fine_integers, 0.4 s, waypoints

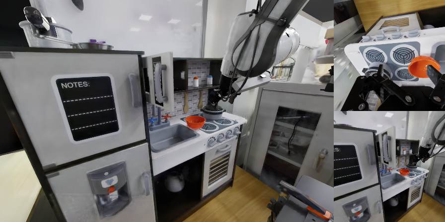R 475 -178 144, 33 -25 -91, 25 95 -17, 90. Camera 144 334 312, 80 -51 -31, -54 -84 -4
47532,-17802,14404,3099,27413,-2988,9020

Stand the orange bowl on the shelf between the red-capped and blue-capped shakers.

52418,-17951,8910,4177,24978,1143,9020
